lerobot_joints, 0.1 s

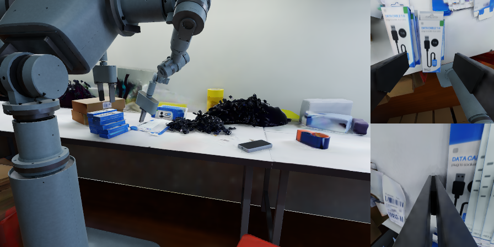R joints 9 115 -144 16 -132 51 51, 619 105 22, 13 39 -91, -29 -86 -41, 0. L joints -12 82 -29 -112 -62 120 -67, 362 169 196, 1 0 -100, -33 -94 0, 80. Camera -647 -542 382, 93 26 -26, 27 -96 0
{"right_j1.pos": 8.8, "right_j2.pos": 114.6, "right_j3.pos": -144.2, "right_j4.pos": 16.3, "right_j5.pos": -131.8, "right_j6.pos": 50.6, "right_j7.pos": 50.6, "right_grip.pos": 0, "left_j1.pos": -11.8, "left_j2.pos": 81.7, "left_j3.pos": -28.7, "left_j4.pos": -111.6, "left_j5.pos": -62.2, "left_j6.pos": 120.3, "left_j7.pos": -67.4, "left_grip.pos": 91}

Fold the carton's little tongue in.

{"right_j1.pos": 9.0, "right_j2.pos": 115.1, "right_j3.pos": -143.7, "right_j4.pos": 14.9, "right_j5.pos": -131.6, "right_j6.pos": 50.1, "right_j7.pos": 49.8, "right_grip.pos": 0, "left_j1.pos": -11.8, "left_j2.pos": 81.7, "left_j3.pos": -28.7, "left_j4.pos": -111.6, "left_j5.pos": -62.2, "left_j6.pos": 120.3, "left_j7.pos": -67.4, "left_grip.pos": 91}
